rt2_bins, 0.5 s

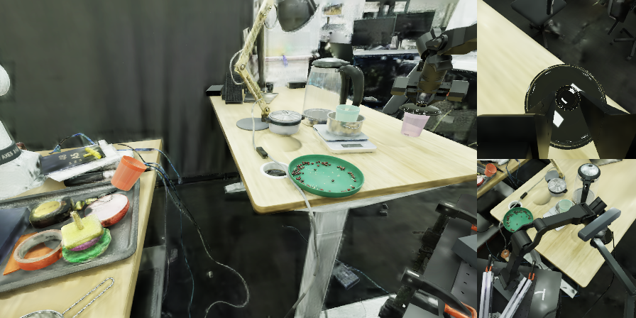R 482 -220 120, 42 -48 -77, -75 -67 1, 25. Camera -156 554 337, 86 -18 -48, -21 -98 -2

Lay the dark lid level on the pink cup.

0 128 129 124 128 127 128 119
